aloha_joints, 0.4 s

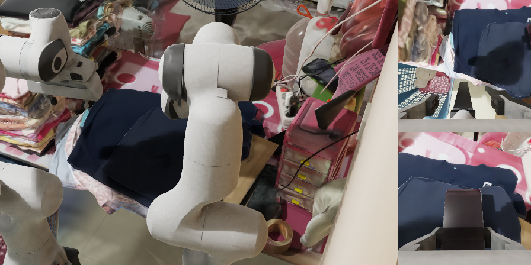R joints 0 13 12 -138 -6 162 47, 521 -117 146, 18 5 -98, 24 -97 -1, 48. L joints 0 -39 0 -159 -1 119 44, 326 225 313, -1 -1 -100, 2 -100 1, 78. Camera -580 -341 1228, 68 15 -72, 22 -98 0
[-0.003, -0.683, -0.007, -2.769, -0.016, 2.079, 0.768, 1.00, -0.004, 0.235, 0.203, -2.414, -0.102, 2.834, 0.824, 0.62]

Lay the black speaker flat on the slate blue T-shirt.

[-0.003, -0.683, -0.007, -2.769, -0.016, 2.079, 0.768, 1.00, 0.007, 0.300, 0.177, -2.415, -0.134, 2.918, 0.823, 0.48]
